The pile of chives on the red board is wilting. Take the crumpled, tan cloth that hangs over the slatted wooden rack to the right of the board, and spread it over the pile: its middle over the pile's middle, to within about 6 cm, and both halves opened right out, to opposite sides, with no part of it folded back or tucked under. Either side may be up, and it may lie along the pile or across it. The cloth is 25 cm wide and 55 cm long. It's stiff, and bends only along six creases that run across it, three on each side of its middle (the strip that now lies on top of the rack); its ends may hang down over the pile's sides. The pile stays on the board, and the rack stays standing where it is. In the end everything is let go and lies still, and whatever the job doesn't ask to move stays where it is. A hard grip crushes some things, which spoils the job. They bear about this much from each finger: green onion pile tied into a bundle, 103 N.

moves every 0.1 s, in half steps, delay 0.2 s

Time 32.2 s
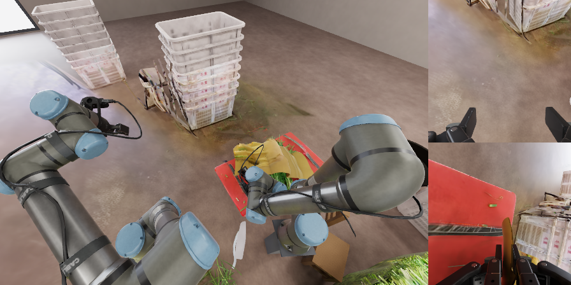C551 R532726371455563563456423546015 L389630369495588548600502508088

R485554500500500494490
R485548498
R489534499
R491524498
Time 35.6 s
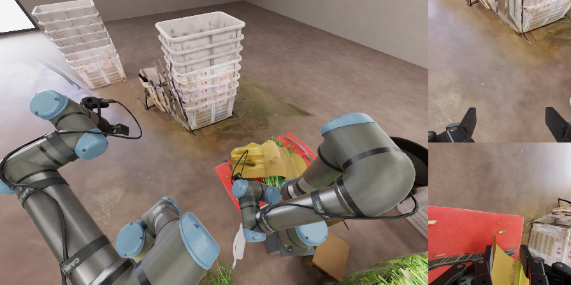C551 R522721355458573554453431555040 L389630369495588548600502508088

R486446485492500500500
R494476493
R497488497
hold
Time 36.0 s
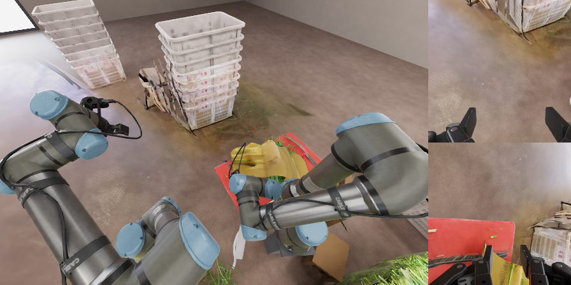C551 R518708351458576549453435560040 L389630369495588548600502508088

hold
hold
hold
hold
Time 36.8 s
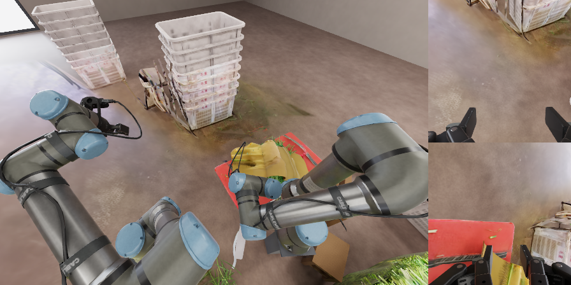C551 R519708351458576549453435560040 L389630369495588548600502508088

hold
hold
hold
hold
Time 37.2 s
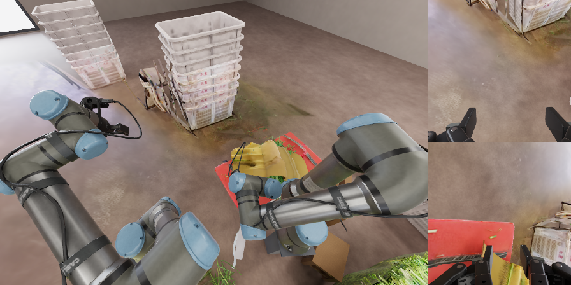C551 R519708351458576549453435560040 L389630369495588548600502508088

hold
hold
hold
hold
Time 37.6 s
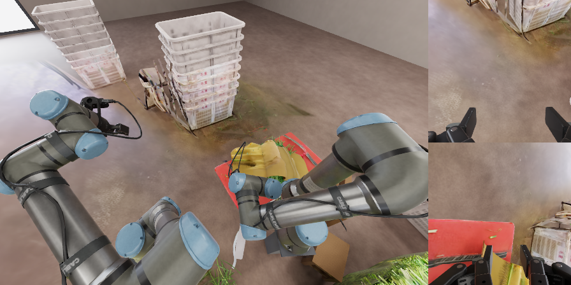C551 R519708351458576549453435560040 L389630369495588548600502508088

done
